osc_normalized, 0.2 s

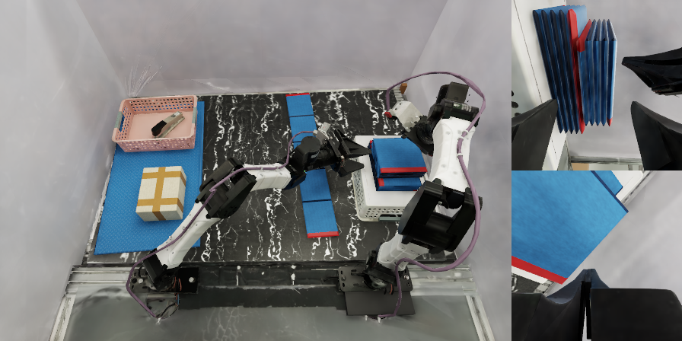R 316 -456 206, 42 -7 -91, 65 -67 35, 0. L 334 -298 143, 30 -95 -4, 1 -4 100, 76. Camera -200 -12 960, 52 4 -85, 0 -100 -5

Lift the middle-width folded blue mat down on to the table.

[0.021, -0.063, -0.033, 0.046, 0.009, -0.016, 1.00, 0.000, 0.000, 0.000, 0.000, 0.000, 0.000, -0.70]
